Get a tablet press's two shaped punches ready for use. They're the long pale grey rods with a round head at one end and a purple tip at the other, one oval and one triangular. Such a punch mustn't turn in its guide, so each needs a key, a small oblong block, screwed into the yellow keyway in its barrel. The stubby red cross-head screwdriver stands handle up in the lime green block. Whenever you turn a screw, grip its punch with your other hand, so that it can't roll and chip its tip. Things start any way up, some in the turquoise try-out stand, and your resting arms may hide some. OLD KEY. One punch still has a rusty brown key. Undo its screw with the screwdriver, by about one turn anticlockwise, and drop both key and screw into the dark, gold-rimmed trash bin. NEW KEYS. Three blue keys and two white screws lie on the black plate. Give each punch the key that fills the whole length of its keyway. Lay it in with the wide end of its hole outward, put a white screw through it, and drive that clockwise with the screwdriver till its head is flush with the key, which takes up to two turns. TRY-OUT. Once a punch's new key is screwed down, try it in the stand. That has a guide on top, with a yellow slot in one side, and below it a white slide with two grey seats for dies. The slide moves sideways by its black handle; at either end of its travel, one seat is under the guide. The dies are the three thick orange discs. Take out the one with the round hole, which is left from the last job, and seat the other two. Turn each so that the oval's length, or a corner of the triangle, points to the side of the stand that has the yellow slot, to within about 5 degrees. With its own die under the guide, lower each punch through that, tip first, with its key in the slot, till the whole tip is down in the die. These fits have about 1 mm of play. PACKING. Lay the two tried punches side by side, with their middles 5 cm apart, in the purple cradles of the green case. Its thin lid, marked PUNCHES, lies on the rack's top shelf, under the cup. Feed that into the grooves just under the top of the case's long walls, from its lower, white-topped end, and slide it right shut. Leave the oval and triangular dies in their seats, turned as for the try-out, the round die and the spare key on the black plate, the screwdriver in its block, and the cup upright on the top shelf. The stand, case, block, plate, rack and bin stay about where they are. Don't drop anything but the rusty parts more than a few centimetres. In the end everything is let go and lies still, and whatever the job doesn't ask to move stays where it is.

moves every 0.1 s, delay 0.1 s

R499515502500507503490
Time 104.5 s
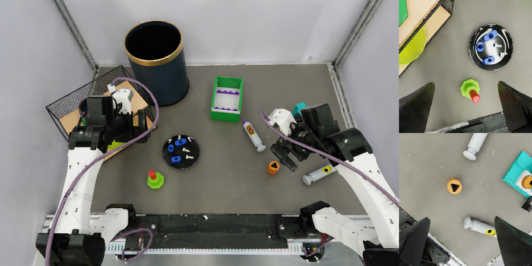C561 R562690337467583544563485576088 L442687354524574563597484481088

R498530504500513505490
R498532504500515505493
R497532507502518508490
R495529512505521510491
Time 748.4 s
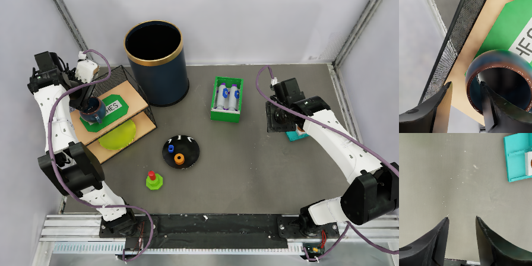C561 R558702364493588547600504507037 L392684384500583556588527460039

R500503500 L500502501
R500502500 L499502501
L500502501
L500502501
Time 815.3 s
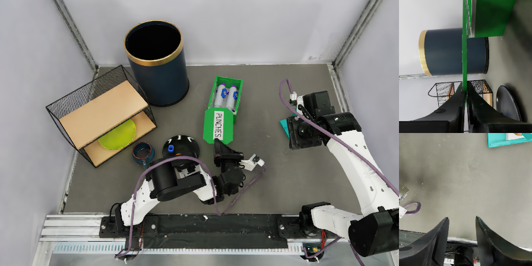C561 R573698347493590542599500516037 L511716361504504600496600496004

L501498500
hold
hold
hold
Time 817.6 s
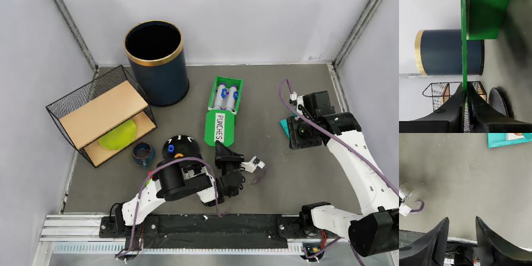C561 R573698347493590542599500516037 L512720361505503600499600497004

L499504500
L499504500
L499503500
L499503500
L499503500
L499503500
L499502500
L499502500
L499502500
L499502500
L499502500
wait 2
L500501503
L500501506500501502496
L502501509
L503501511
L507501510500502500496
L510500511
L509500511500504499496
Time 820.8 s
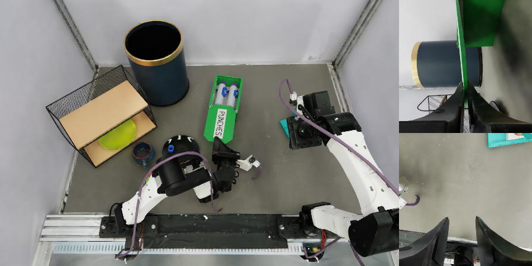C561 R573698347493590542599500516037 L511723367516503599498600497005

L501492508500504499495
L501492507500504499495
L502492507500503499495
L501492507500503499495
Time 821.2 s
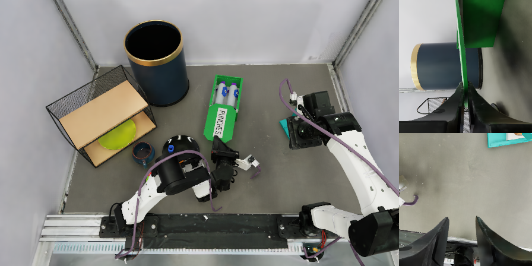C561 R573698347493590542599500516037 L511723367517503598498600497005

L502492506501503499495
L502493505501503499495
L502495502
L502495500
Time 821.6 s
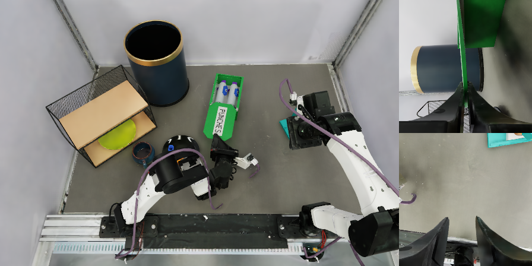C561 R573698347493590542599500516037 L511722369519504598498600496005

L502496499
L502496499
L502496499
L502496499
L502496499
L502496499
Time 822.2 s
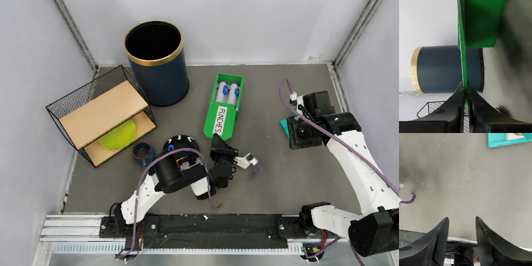C561 R573698347493590542599500516037 L511722369519504598498600497005

L502497499
L502498499
L502498499
L501498499
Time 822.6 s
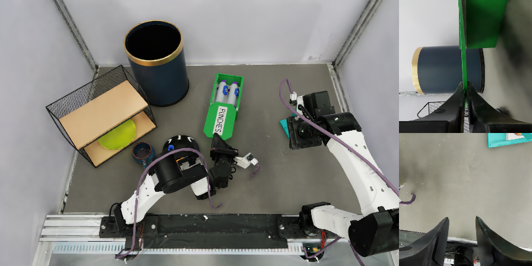C561 R573698347493590542599500516037 L511721369520503598498600497004

hold
L502498499
L503498497
L505497498
L507497499
L507497499
L507497499
L506497499
L506497499
L505498498
L503499498
L501500498
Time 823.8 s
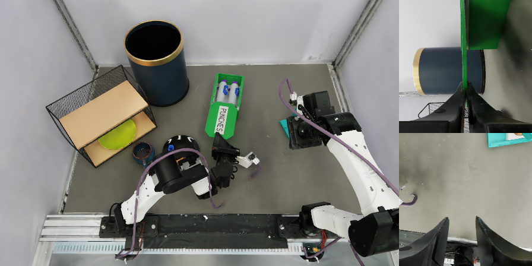C561 R573698347493590542599500516037 L513720369520503598499600498004

L498501498
L495502499
L495502499
L495502499
L495502499
L495502499
L495502499
L496502499
L499502498500496500496
L501502496500493501496
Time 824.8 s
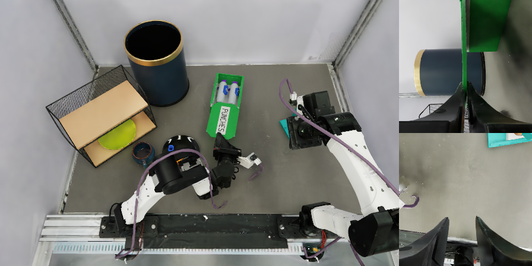C561 R573698347493590542599500516037 L514720369521503598499600498004

L504502495500491501496
L506502496499489501496
L506503498500488501496
L505504500500486500496
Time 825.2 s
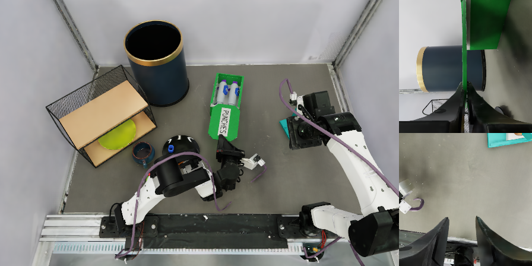C561 R573698347493590542599500516037 L516719366515503599497600497004

L501506502500489500496
L500506504500490500496
L500505505500491499496
L501504508500492498496
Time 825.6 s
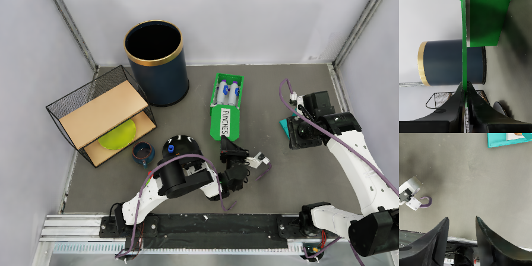C561 R573698347493590542599500516037 L518719366507503600496600497004

L501504511500494498496
L499505510500496498496
L498505509500497497496
L499505508500497497496
